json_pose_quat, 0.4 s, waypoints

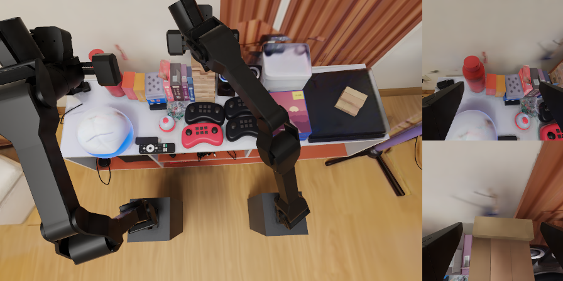R 492 20 275, 74 0 -67, -2 -100 -2, 86. L 355 288 370, 78 -2 -63, -2 -100 0, 85. Camera 12 13 810, 31 -1 -95, -4 -100 -1
{"right": {"position": [0.492, 0.020, 0.275], "rotation": [0.007, -0.914, 0.013, -0.405], "gripper": 0.086}, "left": {"position": [0.355, 0.288, 0.370], "rotation": [0.006, 0.903, -0.009, 0.430], "gripper": 0.085}}

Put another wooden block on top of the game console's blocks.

{"right": {"position": [0.505, 0.017, 0.254], "rotation": [0.003, -0.916, 0.015, -0.401]}}
